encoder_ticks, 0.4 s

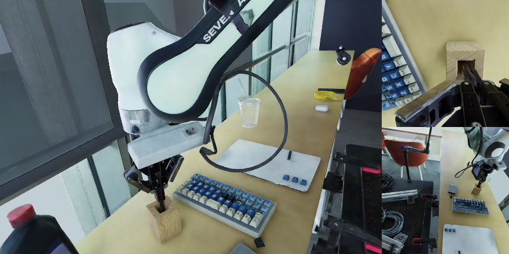R joints 18 50 6 -82 -7 133 49, 668 282 110, 1 0 -100, 38 93 0, 8. Camera 352 557 450, 56 -72 -41, -81 -57 -9
2255,2622,2117,1119,1970,3556,2605,8

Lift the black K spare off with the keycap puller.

2254,2620,2119,1120,1972,3547,2604,32
